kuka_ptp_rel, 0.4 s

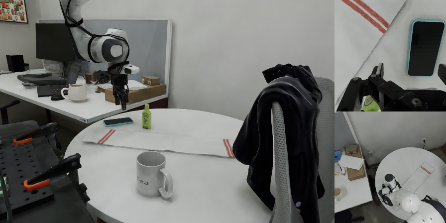R joints 39 46 -7 -107 9 154 36, 538 331 91, 3 1 -100, 16 99 1, 88. Camera 100 -524 404, 61 72 -32, 77 -63 5

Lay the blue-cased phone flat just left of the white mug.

PTP_REL {A1 1.19, A2 3.08, A3 -0.14, A4 4.98, A5 -0.12, A6 -2.26, A7 1.81}
